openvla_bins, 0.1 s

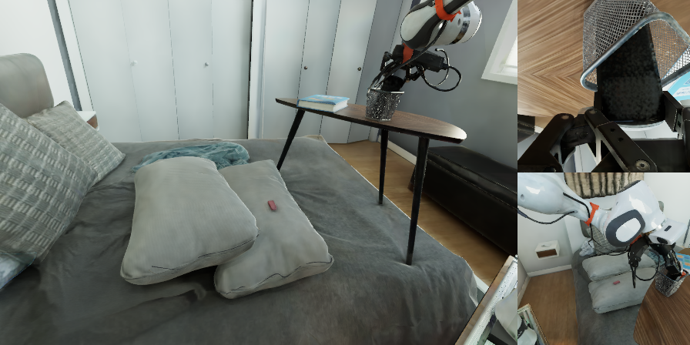R 478 -322 985, -3 50 86, -92 -35 18, 59. Camera 231, 5 -90 -44

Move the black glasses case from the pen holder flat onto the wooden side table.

128 128 128 128 128 128 53
